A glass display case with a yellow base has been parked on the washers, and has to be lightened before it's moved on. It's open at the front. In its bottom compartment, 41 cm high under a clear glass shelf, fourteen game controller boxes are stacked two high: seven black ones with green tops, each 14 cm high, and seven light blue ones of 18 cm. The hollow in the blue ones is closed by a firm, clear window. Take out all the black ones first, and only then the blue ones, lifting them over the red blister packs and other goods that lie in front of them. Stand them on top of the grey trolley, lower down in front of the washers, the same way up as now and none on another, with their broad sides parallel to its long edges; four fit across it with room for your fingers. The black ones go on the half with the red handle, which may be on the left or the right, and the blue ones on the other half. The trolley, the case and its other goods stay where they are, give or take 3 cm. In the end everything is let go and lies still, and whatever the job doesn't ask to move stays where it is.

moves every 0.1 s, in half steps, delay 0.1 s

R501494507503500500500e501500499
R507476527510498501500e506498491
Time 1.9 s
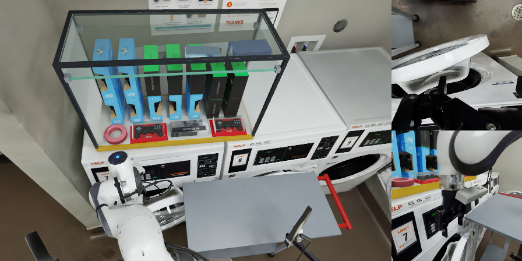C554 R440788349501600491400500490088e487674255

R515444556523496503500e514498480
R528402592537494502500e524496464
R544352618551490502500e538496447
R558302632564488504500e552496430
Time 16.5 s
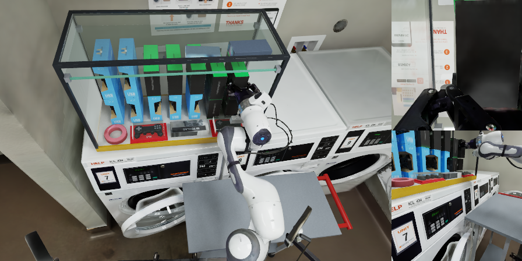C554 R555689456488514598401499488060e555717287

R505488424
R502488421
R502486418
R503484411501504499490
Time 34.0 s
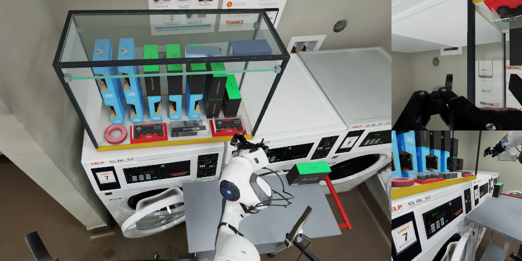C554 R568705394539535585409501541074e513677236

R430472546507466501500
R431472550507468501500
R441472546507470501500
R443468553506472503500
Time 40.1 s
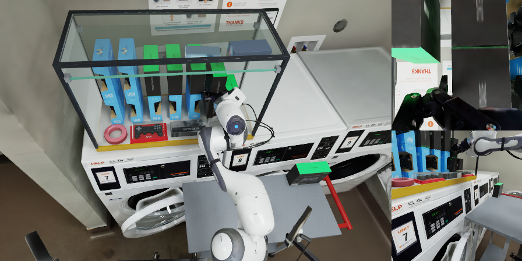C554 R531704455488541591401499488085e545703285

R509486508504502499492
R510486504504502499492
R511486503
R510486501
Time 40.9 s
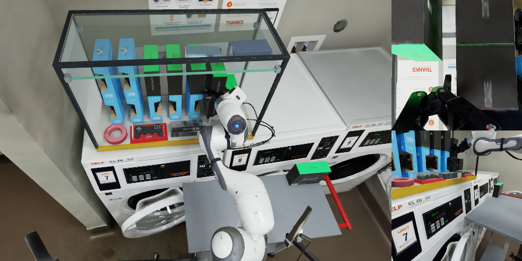C554 R532703456489540591401500488077e545703286

hold
hold
R497498500500500503460
R499498499500500503460
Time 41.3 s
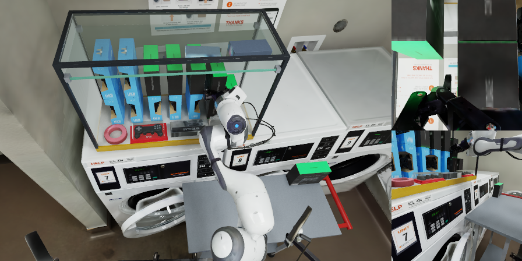C554 R533702456489540591401501488077e545703286

R499498499501500501460
R499498499501500501460
R499498499501500501460
R499498499501500501460
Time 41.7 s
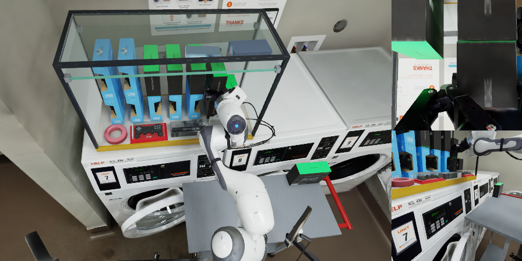C554 R533702456489539591401500488060e545704286

R499500499500500500460
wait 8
R499490496
R499480493
R503478475
R508480457
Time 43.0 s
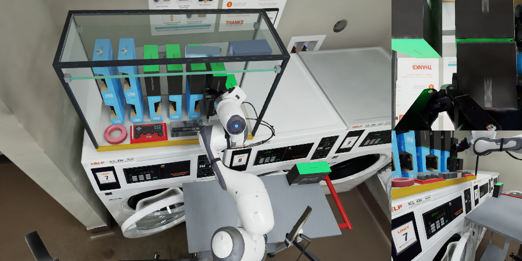C554 R532701456489539592401500488060e545703285

R516486432
R519494409
R516500421
R515506414496504499490
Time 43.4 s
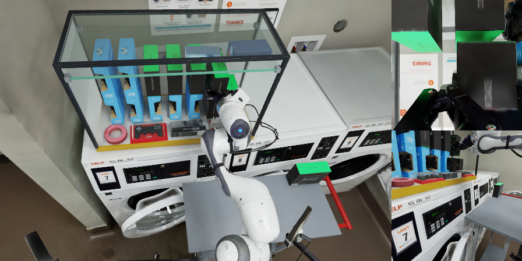C554 R533697448488537592401499487060e548702279

R512512411494506497490
R509514402494508497490
R509518422493508496490
R512522419493510496490
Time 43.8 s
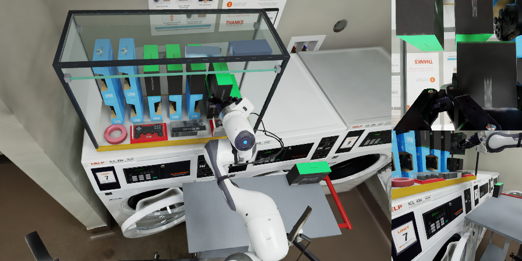C554 R535695436487537592401498487060e551699266

R513526418493512496490
R516526409493514496490
R516530426493514496490
R522534423490518496490
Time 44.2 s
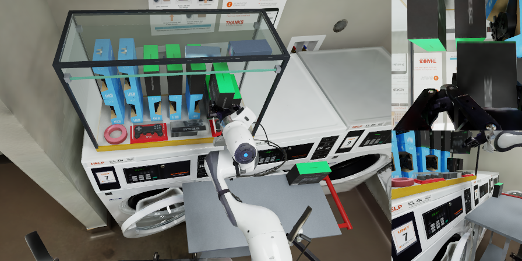C554 R536693424490536593401499490060e550696254

R523538422489522497490
R526538413489526497490
R525540435489522497490
R532548433489526497490
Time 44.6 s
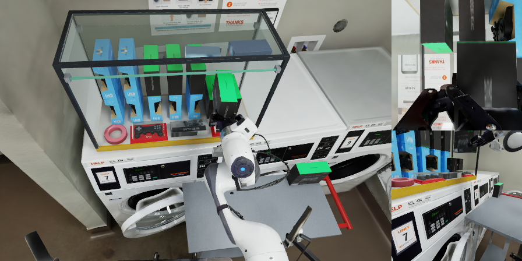C554 R537692411497537593400499497060e546693241

R538554433487532499490
R540554427487536502490
R553562423486542500490
R563570422486548500490
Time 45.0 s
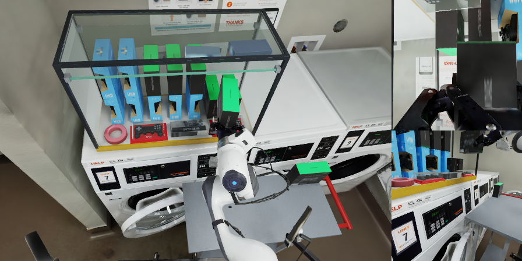C554 R540693400508538592400499509060e538690229

R564572437484544502490
R573580443486546503490
R580584447486546503490
R577580455487544504490
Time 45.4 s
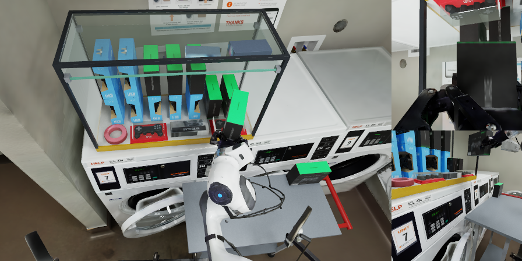C554 R545697389525540588404500528060e527686219

R586582458489544506490
R592584458490546504490
R590582462490544504490
R596586465490546504490
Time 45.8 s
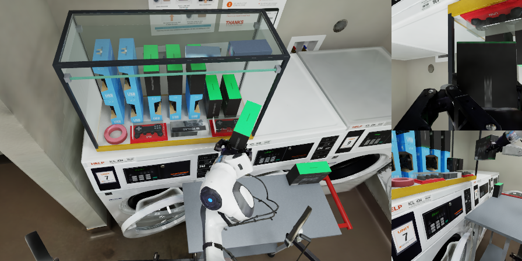C554 R554704382541541582411500545060e519685216

R600588467490546504490
R599586468493546504490
R604588468493546504490
R607588468494546503490
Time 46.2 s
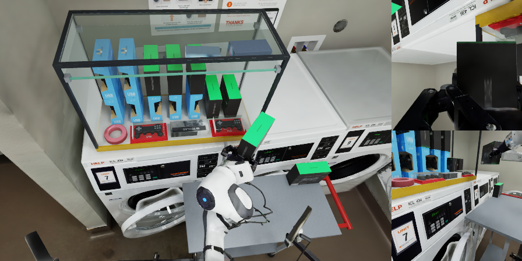C554 R563711377555542572420499561060e513683216

R610588468494546503490
R613588471494546503490
R614588472494546500490
R614586472494546500490
